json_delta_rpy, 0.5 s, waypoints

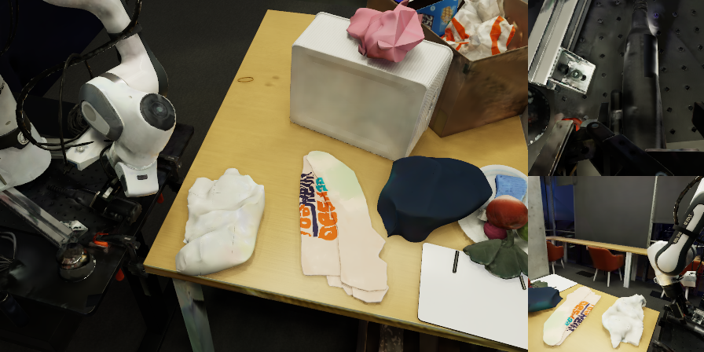R 267 -33 87, -53 1 -85, 3 100 -1, 79. Camera 798 -571 866, -19 66 -73, 96 28 0

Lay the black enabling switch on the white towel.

{"arm": {"position": {"x": -9.0, "y": -3.4, "z": -21.1}, "rotation": {"roll": 0.3, "pitch": 0.3, "yaw": 0.1}}}
